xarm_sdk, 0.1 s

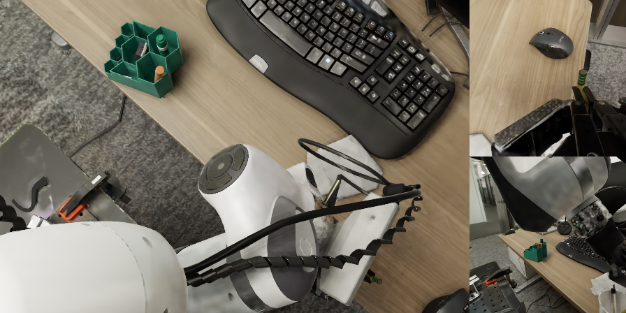R 536 -263 175, 19 -67 -72, -96 -28 1, 6. Camera 408 -121 1052, 13 13 -98, 71 -70 0
arm.set_servo_cartesian([535.9, -263.1, 174.9, 179.5, -43.8, -73.5])
arm.set_gripper_position(61)

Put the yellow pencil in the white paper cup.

arm.set_servo_cartesian([534.1, -256.3, 160.0, 180.3, -44.1, -74.6])
arm.set_gripper_position(32)
